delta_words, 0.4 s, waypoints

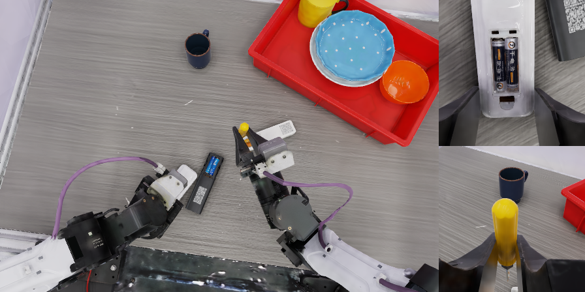R 47 589 164, -38 -5 92, 92 0 38, 15. L -133 738 21, 37 82 43, 77 -1 -64, 49. Camera 756, 0 98 22, 100 0 0

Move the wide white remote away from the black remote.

R close 15 L left 2 down 4 away 1 tipnear 1 tipleft 1 close 14
